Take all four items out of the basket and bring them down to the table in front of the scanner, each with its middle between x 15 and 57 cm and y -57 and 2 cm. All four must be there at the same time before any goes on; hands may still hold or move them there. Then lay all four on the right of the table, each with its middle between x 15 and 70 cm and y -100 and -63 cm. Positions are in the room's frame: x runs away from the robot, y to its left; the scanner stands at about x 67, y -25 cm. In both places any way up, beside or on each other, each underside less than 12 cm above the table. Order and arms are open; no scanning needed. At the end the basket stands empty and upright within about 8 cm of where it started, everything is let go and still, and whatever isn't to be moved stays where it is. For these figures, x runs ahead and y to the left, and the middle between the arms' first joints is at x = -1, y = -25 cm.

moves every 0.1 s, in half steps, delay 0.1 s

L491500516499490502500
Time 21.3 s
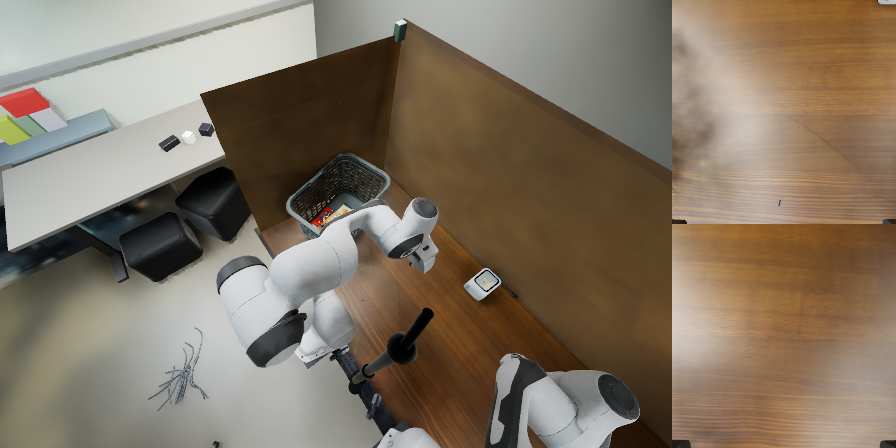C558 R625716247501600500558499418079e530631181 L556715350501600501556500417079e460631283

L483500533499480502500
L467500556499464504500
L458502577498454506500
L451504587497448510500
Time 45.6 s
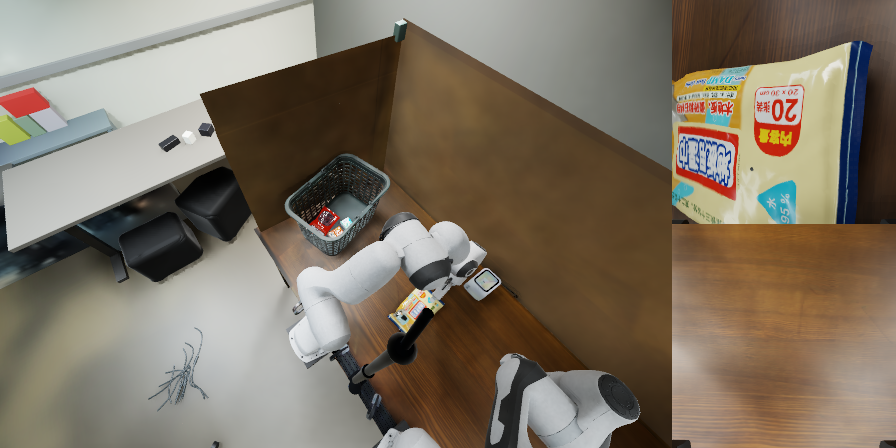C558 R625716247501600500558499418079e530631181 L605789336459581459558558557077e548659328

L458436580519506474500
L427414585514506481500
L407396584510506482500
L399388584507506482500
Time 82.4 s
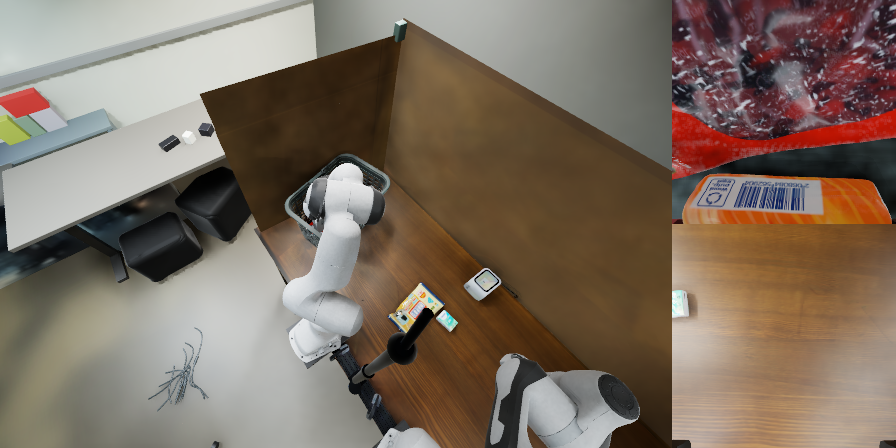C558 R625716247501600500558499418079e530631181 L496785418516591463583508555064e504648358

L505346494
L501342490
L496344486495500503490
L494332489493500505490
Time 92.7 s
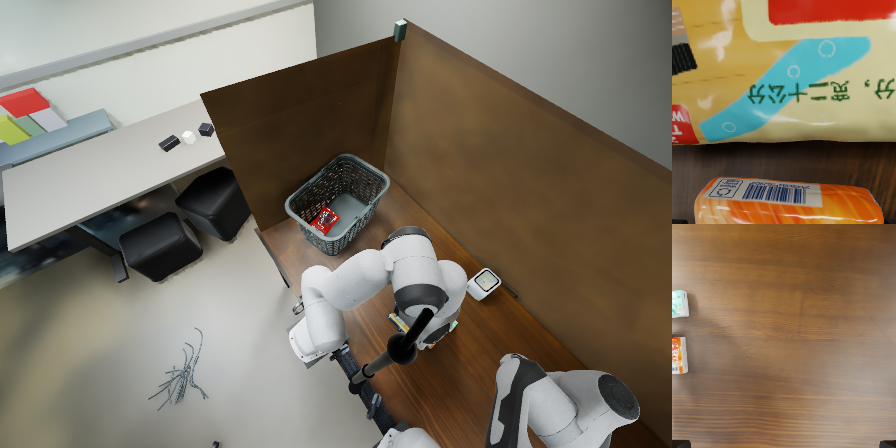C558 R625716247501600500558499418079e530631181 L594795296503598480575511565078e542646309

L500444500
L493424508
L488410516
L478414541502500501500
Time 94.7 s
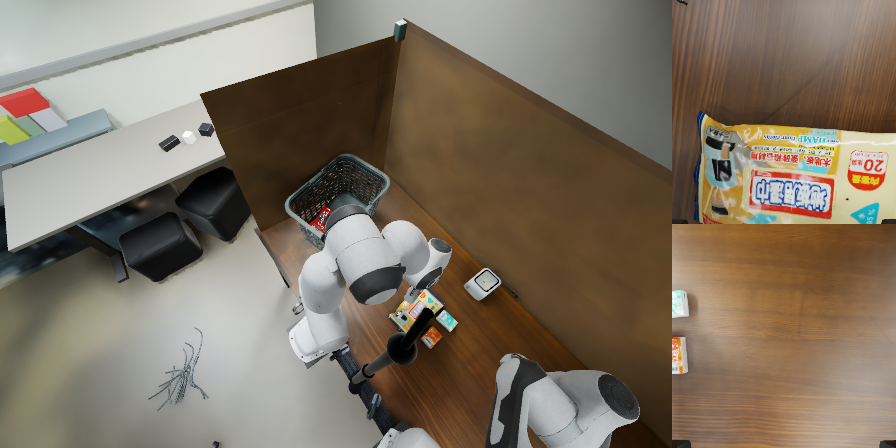C558 R625716247501600500558499418079e530631181 L578764334495597477568520570078e509628311

L434428583502506504500
L419412597502504507500
L412400606500502506500
L409392609500502506500
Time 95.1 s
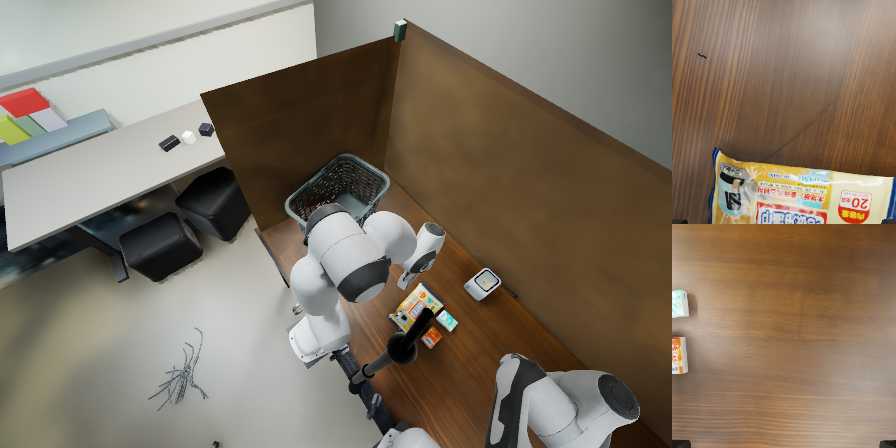C558 R625716247501600500558499418079e530631181 L570756344492597476567523570078e500626311

L410392607500502506500
L414392606502504507500
L417396608502504507500
L417398608503504508500
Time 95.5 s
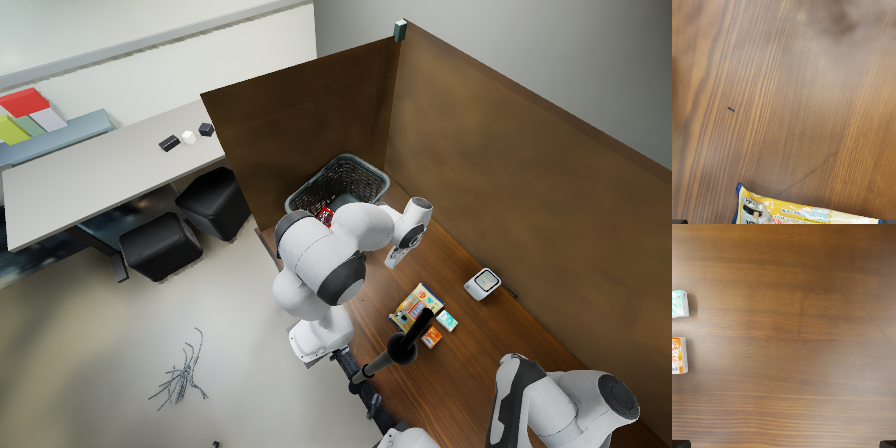C558 R625716247501600500558499418079e530631181 L555740360489596474565527571078e486624307

L418400611503504508500
L415404614502502510500
L412408617502502510500
L417426608504504511500
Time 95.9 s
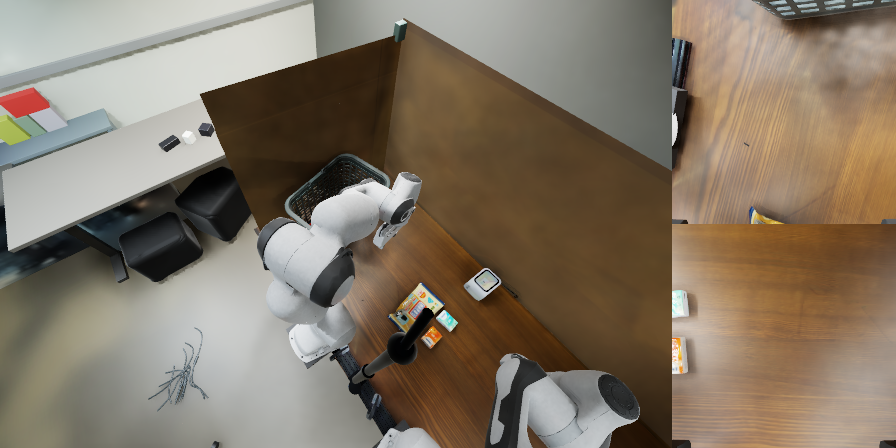C558 R625716247501600500558499418079e530631181 L543726374486595472562530572078e481625305

L424442601504504511500
L430456593502504510500
L449472572502504510500
L448484576502506510500
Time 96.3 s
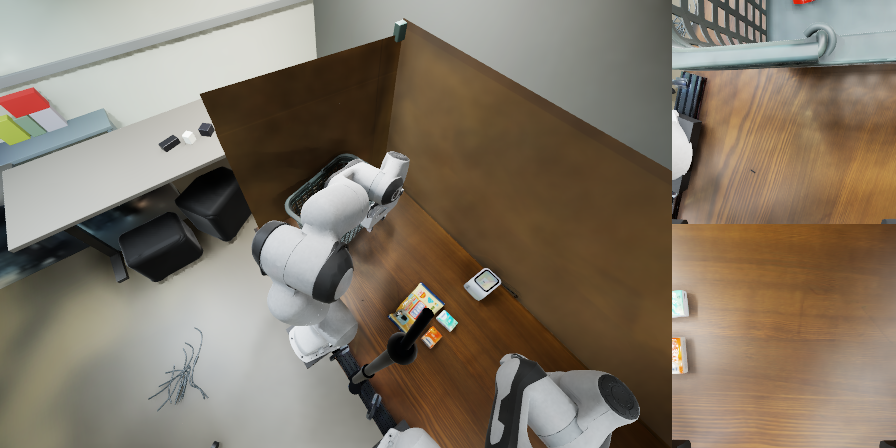C558 R625716247501600500558499418079e530631181 L534719384485595473561530574078e480625305

L444492584501506511500
L436496596500506513500
L447498583500504513500
L444500586500504513500
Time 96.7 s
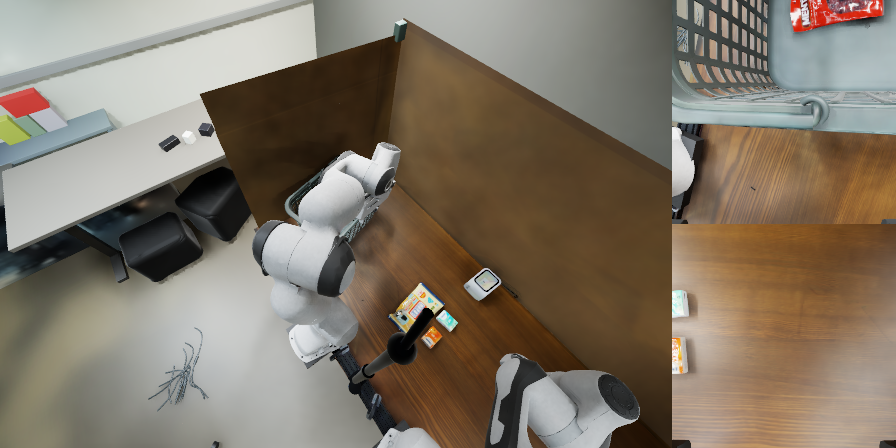C558 R625716247501600500558499418079e530631181 L527717392484595473560531574078e481625308

L441502589500504513500
L435500597498506514500
L444500584500506513500
L443500585498506514500
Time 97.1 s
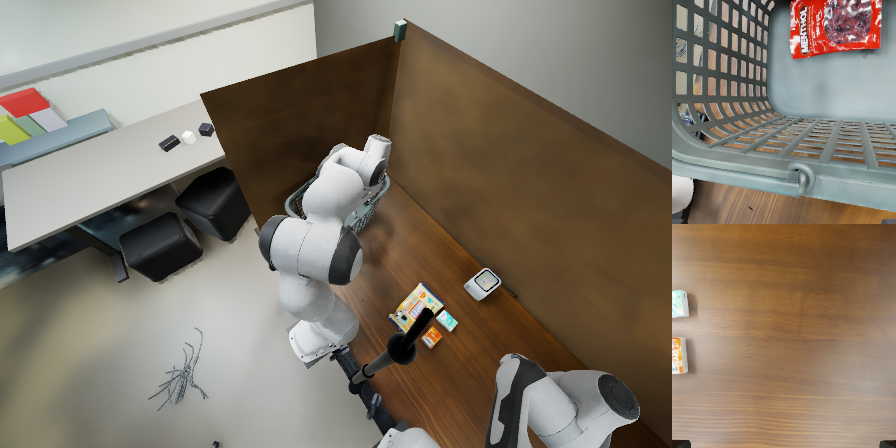C558 R625716247501600500558499418079e530631181 L519717403482594472558533575078e485625313

L440500588498506514500
L433500596498504514500
L442500582498504511500
L440502585497504513500
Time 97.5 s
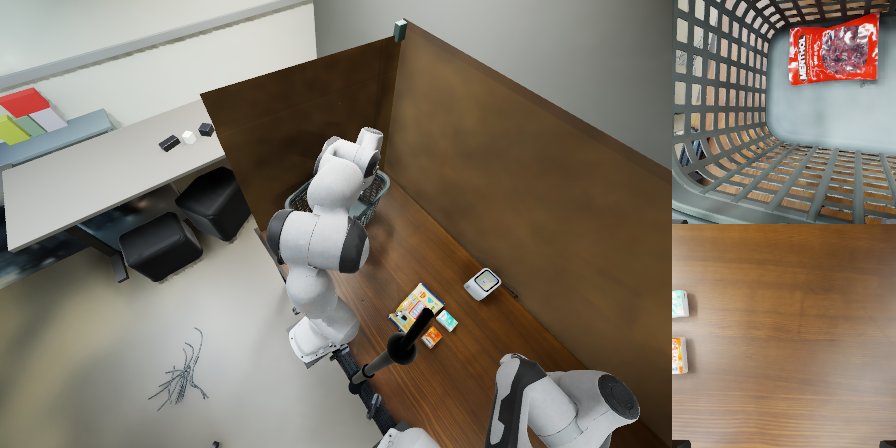C558 R625716247501600500558499418079e530631181 L511716412480594472556534575078e489626318

L437502588497506513500
L433502593497506513500
L429512597498506514500
L426522598497504516500
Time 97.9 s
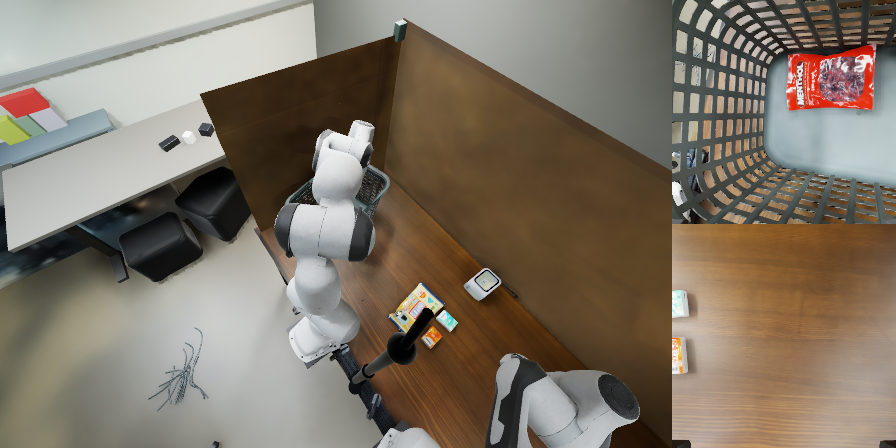C558 R625716247501600500558499418079e530631181 L504717421478593472555536576078e492628325

L434528589497504516500
L444548581497504513500
L452566575497506510500
L464564564498506509500
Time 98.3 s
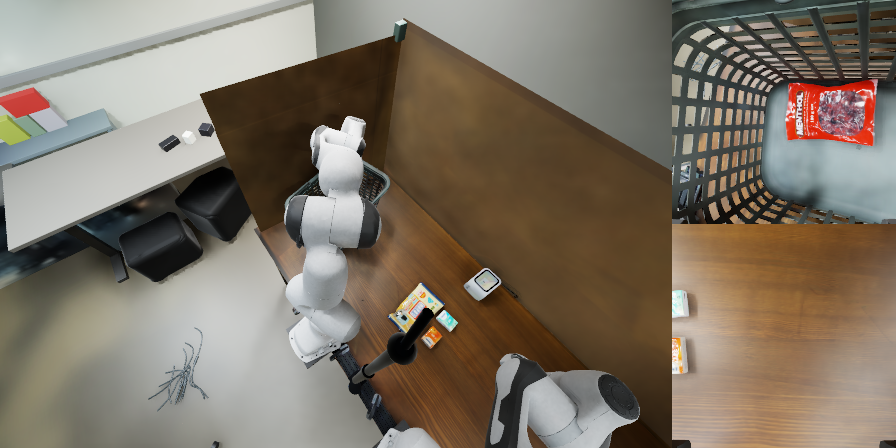C558 R625716247501600500558499418079e530631181 L496721429474592470552539576078e497631333

L473578553499506504500
L481588544500506503500
L487570536
L492574528
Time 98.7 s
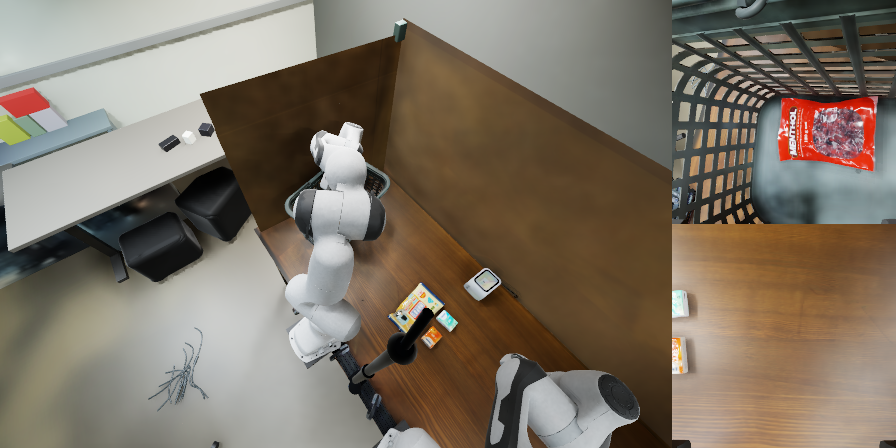C558 R625716247501600500558499418079e530631181 L493731433471591470551541575078e501634339

L495580522
L496586517
L494592513
L492572512
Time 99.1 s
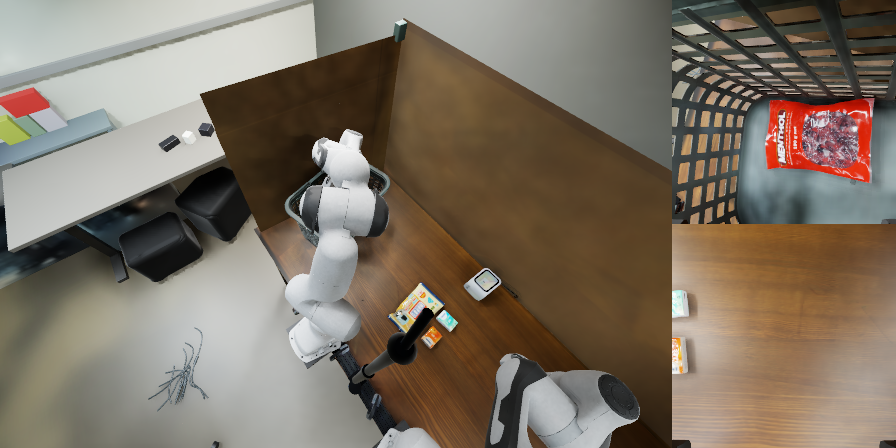C558 R625716247501600500558499418079e530631181 L493740434470591470551541575078e503637343

L494566513498504496500
L495560512500504494500
L497552513500504494500
L495550512501504496500
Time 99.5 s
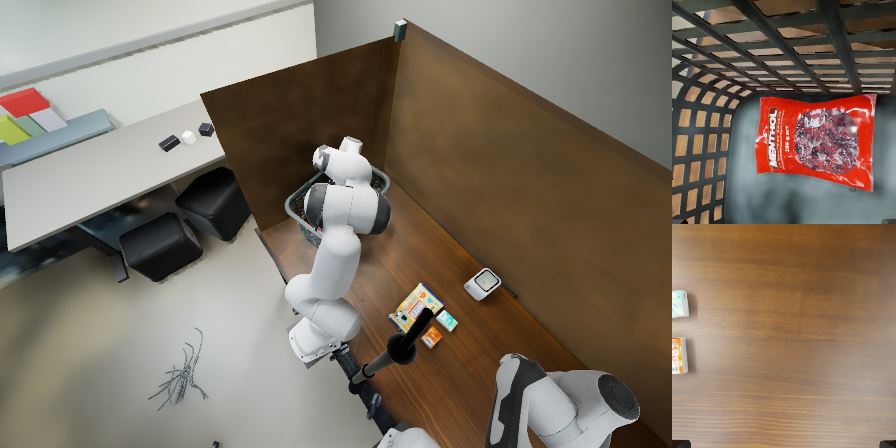C558 R625716247501600500558499418079e530631181 L493748434470590469551542575078e505640347

L495548512501504496500
L495544512501504496500
L495540512501504496500
L495538512501504496500
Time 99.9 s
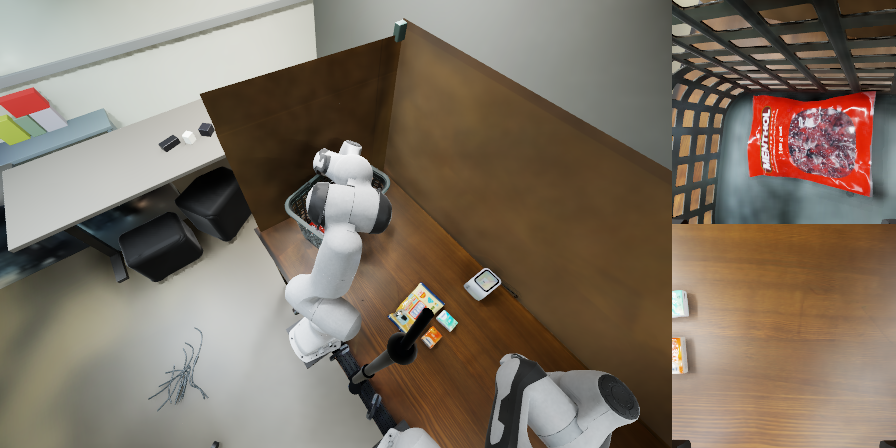C558 R625716247501600500558499418079e530631181 L493752434470590470551542575078e506641348

L495538512500504494500
L497540510500504494500
L497538510500504494500
L495532512501504496500
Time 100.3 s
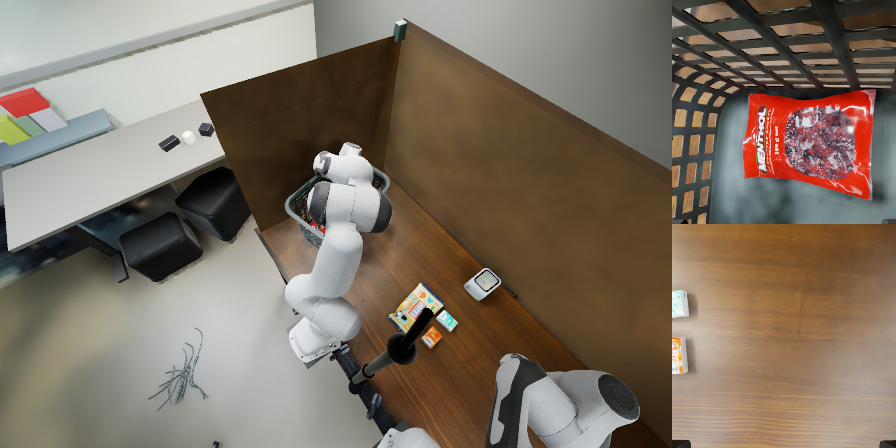C558 R625716247501600500558499418079e530631181 L493755434470590469551542575078e507642349

L495526512501504496500
L495522512501504496500
L497520510501504496500
L497520510501504496500
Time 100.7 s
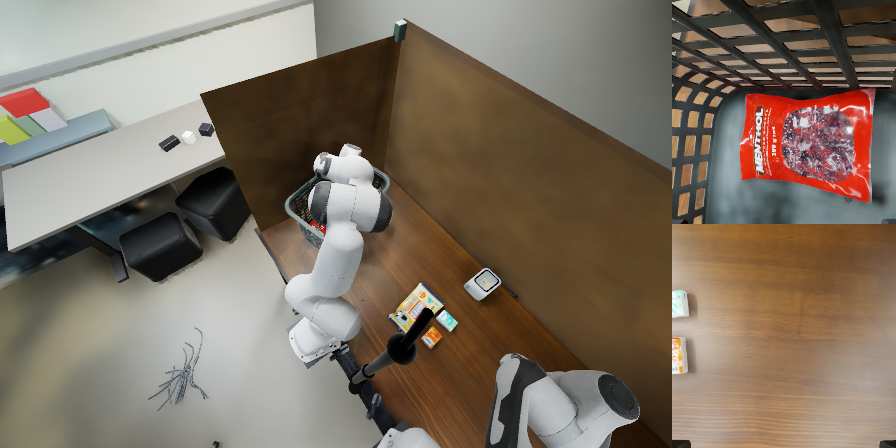C558 R625716247501600500558499418079e530631181 L493756435470591470551542575078e507643350

L495518509
L496514507
L499506504
hold
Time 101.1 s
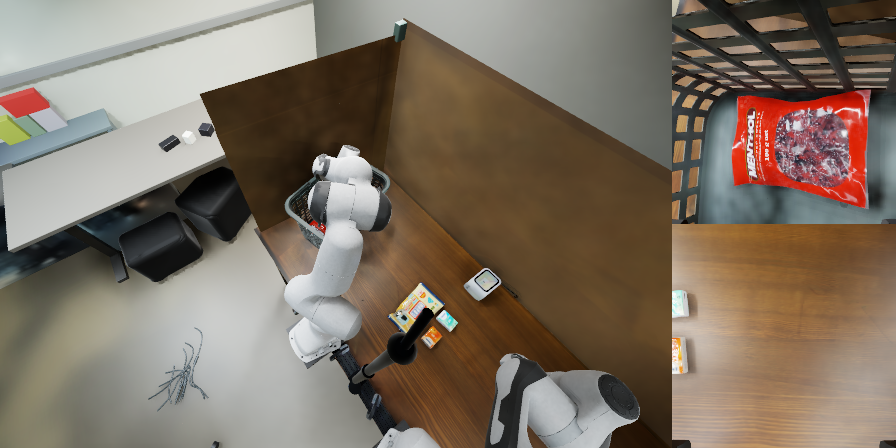C558 R625716247501600500558499418079e530631181 L492759435471591470553541574078e507643351

L503496503
L503494503
L502494504
L502494504
L500494503
hold
